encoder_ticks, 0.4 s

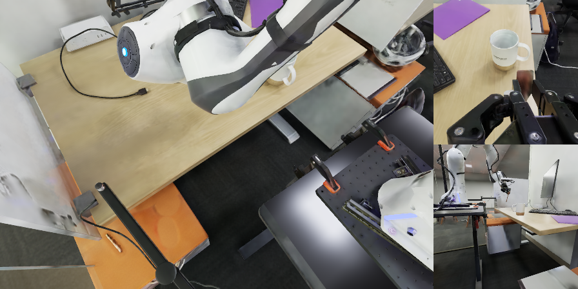R joints 17 28 19 -116 -54 100 -29, 494 128 226, 11 -79 -60, -99 -11 -4, 22. Camera 163 445 676, 37 -26 -89, -56 -83 1
2246,2367,2260,731,1433,3184,1720,22

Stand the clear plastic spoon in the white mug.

2236,2370,2240,781,1424,3139,1645,0
